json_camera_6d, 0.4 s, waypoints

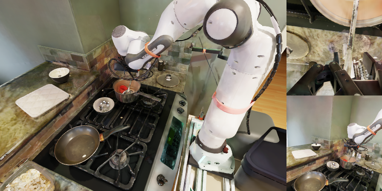R -67 -179 954, 12 32 94, -97 -14 17, 46. Camera 699, 0 -76 -66
{"arm": {"position": [-0.067, -0.179, 0.954], "rotation": [-0.189, 0.936, -0.296, -0.974, -0.142, 0.174], "gripper": 0.046}}

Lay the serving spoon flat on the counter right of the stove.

{"arm": {"position": [-0.069, -0.159, 0.989], "rotation": [-0.260, 0.933, -0.248, -0.959, -0.220, 0.180], "gripper": 0.046}}
